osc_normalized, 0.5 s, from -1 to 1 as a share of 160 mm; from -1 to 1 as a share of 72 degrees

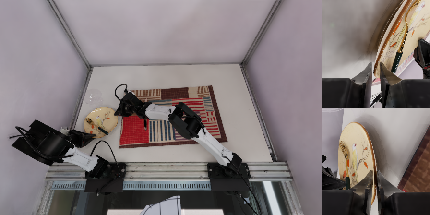R 323 292 36, 33 81 -48, 29 -57 -77, 4. L 181 416 27, 60 -34 -72, 69 -24 69, 8. Camera -124 2 860, 51 3 -86, 0 -100 -3

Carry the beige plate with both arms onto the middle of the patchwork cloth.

[0.027, -0.149, 0.163, -0.006, 0.004, -0.014, 1.00, 0.027, -0.119, 0.190, 0.002, -0.002, -0.010, 1.00]
